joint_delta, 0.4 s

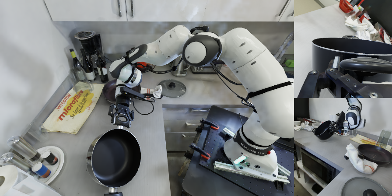R joints -10 56 13 -81 45 85 -1, 545 222 191, -53 80 -27, 54 56 63, 85. Camera 225 505 760, 38 -63 -68, -86 -52 0

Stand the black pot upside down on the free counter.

R510497533477479517331460
